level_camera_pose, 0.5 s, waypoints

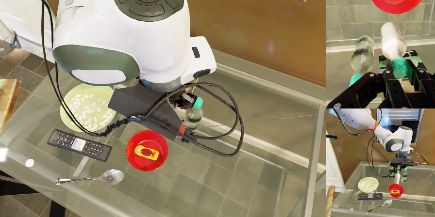R 16 472 258, 9 98 17, -87 0 48, 26. Camera 633, 0 89 45, 100 0 0
R504618314509598517413500548026

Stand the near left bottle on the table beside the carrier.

R503618315510598519413499550043
